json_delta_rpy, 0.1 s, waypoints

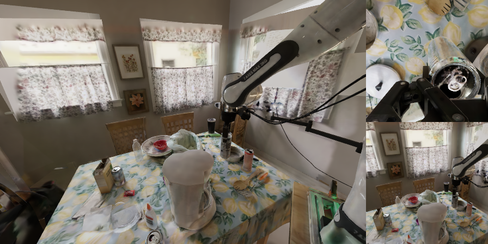R 470 -133 305, 3 2 -100, -29 96 1, 57. Camera 226 478 663, 63 -68 -36, -75 -66 -7

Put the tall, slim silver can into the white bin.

{"arm": {"position": {"x": 33.1, "y": 3.7, "z": 42.9}, "rotation": {"roll": -0.8, "pitch": 1.2, "yaw": -1.6}, "grip": 0.64}}
